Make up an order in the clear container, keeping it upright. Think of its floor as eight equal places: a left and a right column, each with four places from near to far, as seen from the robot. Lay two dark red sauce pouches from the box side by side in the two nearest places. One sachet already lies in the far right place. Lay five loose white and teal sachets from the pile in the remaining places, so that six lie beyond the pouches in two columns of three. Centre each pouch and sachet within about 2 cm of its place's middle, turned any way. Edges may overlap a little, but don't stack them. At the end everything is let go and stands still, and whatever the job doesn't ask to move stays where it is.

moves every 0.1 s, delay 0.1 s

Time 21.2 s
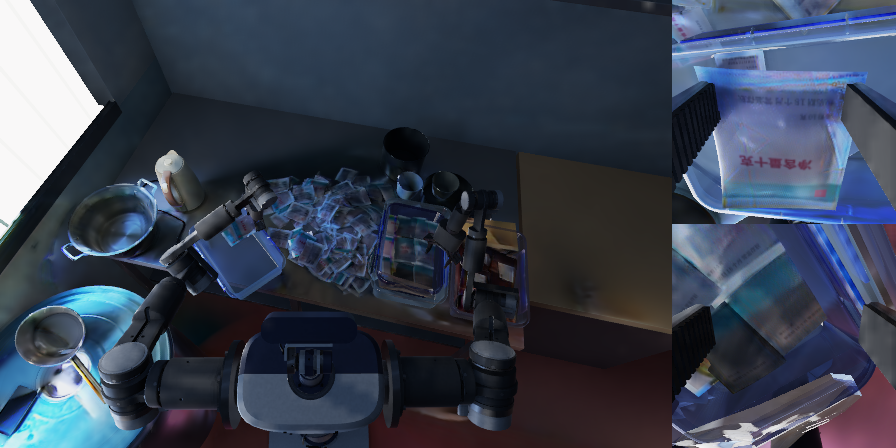C559 R592805396498600494569496427074e609780351 L423806435482597516550523417063e384754372

L434513505503489510500
L442530505502491508500
L451544506501493507500
L467556503500496504500e492530483
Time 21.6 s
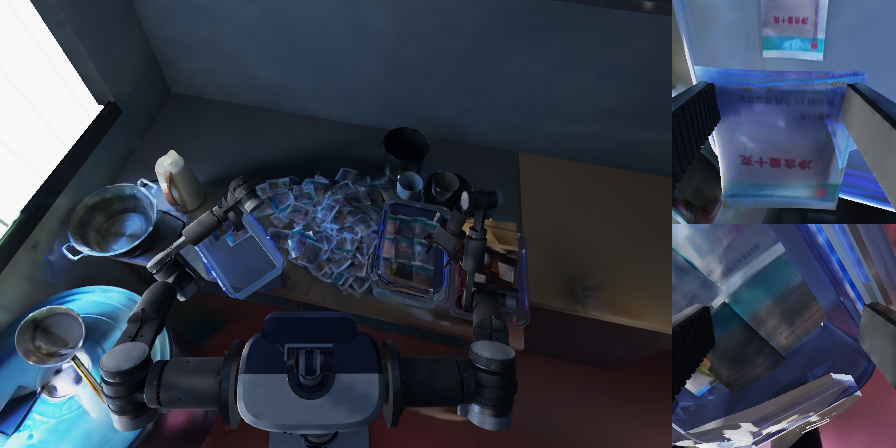C559 R592805396498600494569496427074e609780351 L399814438468593516558533425063e375759368

L480562502e499532482
L490558499
L491547499
L493535500
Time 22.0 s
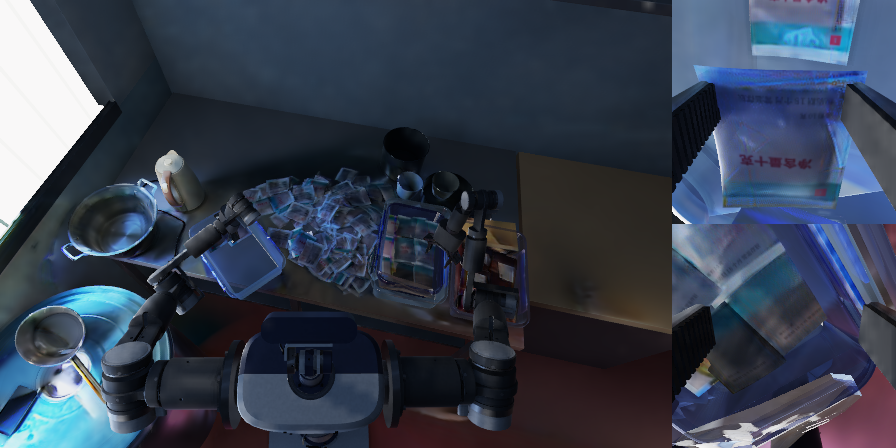C559 R592805396498600494569496427074e609780351 L391837440466593516559534427063e373769362

L494528499
L496519500
L497513500e505508495
L498506500500500500514e505507496
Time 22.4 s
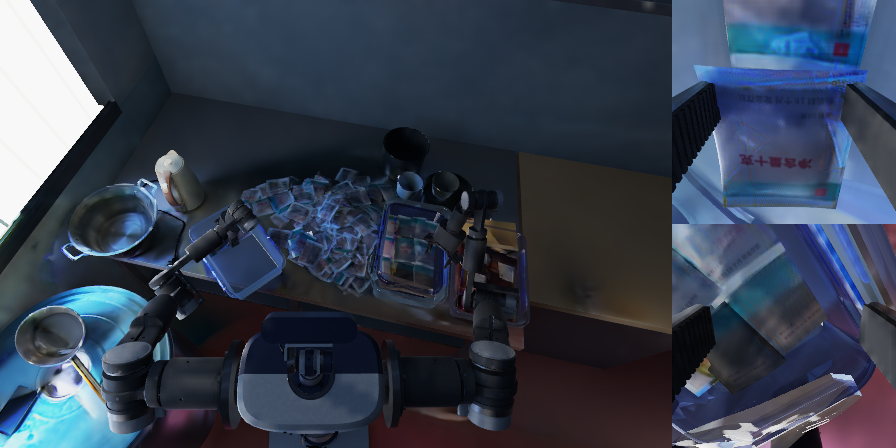C559 R592805396498600494569496427074e609780351 L389847441465592516559534427063e373772361

L501504499500500500512
L501502500500500500510
hold
hold
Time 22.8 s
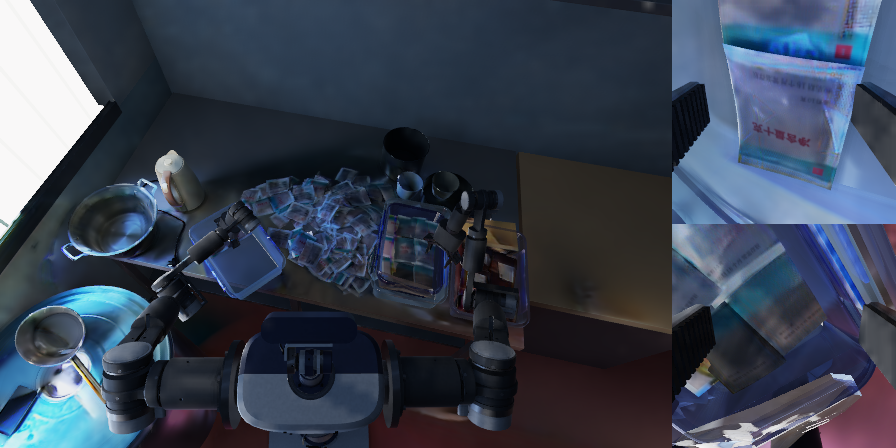C559 R592805396498600494569496427074e609780351 L389848441465592516559535427072e374774360

hold
L504484498
L509469496
L518454495
L525445493501499498500
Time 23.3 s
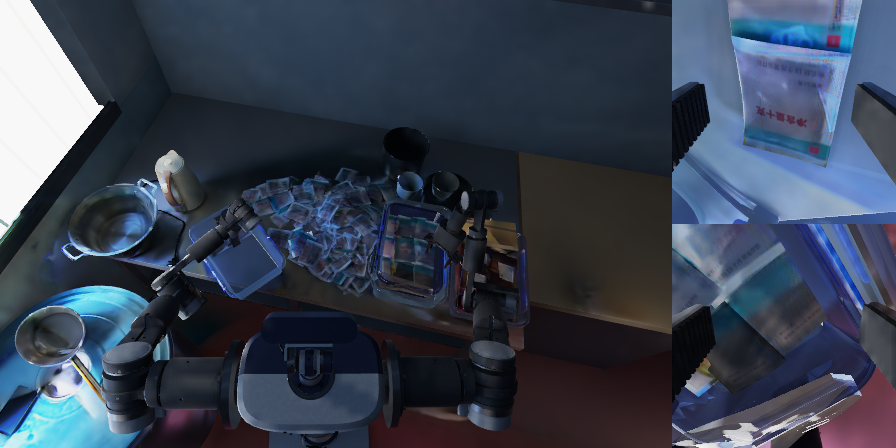C559 R592805396498600494569496427074e609780351 L391840439465592515559534427072e375772361

L539449490501497495500
L548457487501495493500
L558473484501494490500
L563485482501493488500
